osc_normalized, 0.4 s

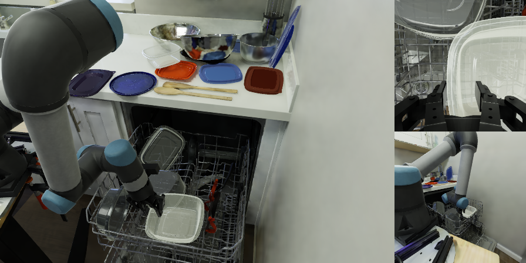R 439 -43 -249, 22 -7 -97, 94 -26 23, 36. Camera 564 -537 521, 4 76 -65, 100 -6 -1

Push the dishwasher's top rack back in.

[-0.031, 0.010, 0.151, 0.000, 0.000, 0.000, 0.15]
